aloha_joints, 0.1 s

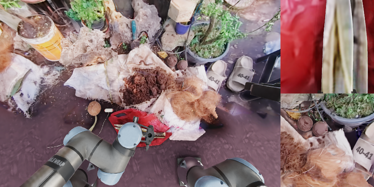R joints -72 -52 -112 -77 81 17, 370 -366 434, 50 0 -86, -2 -100 -1, 88. L joints -119 -86 -139 -45 91 75, 240 18 50, 1 1 -100, -97 24 0, 32. Camera 273 -17 735, 25 -1 -97, -2 -100 0
[-2.078, -1.498, -2.430, -0.781, 1.587, 1.303, 0.36, -1.263, -0.914, -1.947, -1.347, 1.412, 0.291, 1.00]

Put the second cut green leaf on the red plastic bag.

[-2.080, -1.501, -2.433, -0.778, 1.587, 1.301, 0.35, -1.263, -0.914, -1.947, -1.347, 1.412, 0.291, 1.00]
